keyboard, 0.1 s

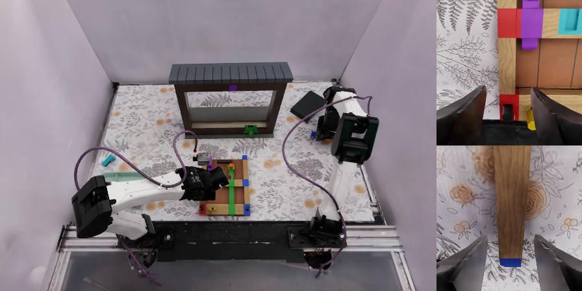R 427 925 605, 23 97 -8, -34 0 -94, 47. L -79 874 326, -1 87 49, 100 2 -1, 47. Camera 949, -2 86 51, 100 2 0

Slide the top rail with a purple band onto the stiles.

L> f7 w2
